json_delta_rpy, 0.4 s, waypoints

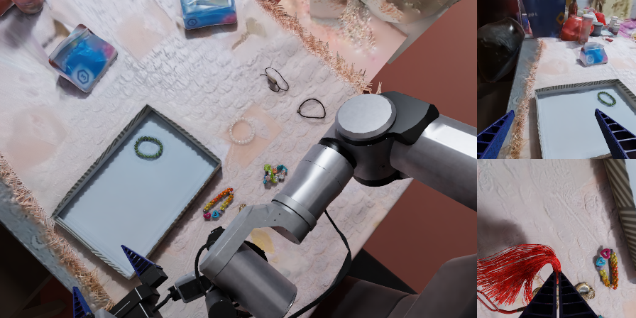R 291 58 67, 16 9 -98, 93 -36 12, 5. L 434 212 196, 95 -16 -29, -15 -99 5, 103. Camera 284 27 861, 14 -17 -97, -76 -65 0

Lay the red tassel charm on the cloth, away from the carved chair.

{"right": {"position": {"x": -13.5, "y": 21.7, "z": -48.5}, "rotation": {"roll": -0.4, "pitch": -0.3, "yaw": -0.6}, "grip": 0.00}}
